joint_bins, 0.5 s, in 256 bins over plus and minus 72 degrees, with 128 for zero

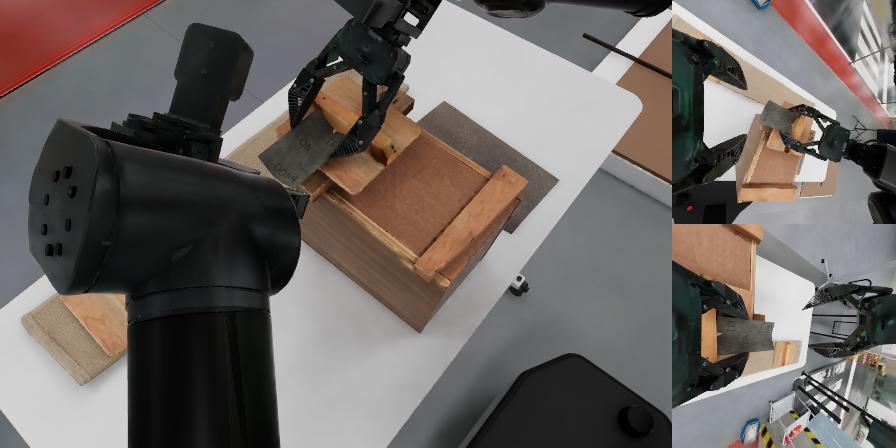R joints -72 -21 63 -83 -20 41 54, 566 82 245, 13 68 -72, 98 0 18, 64. L joints -77 58 -60 -103 39 57 -54, 542 193 288, 26 -55 -80, -92 -39 -4, 84. Camera 234 389 780, 36 -38 -85, -73 -68 0

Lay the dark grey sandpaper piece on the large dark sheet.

124 128 127 125 126 134 130 144 128 128 128 128 128 128 128 129
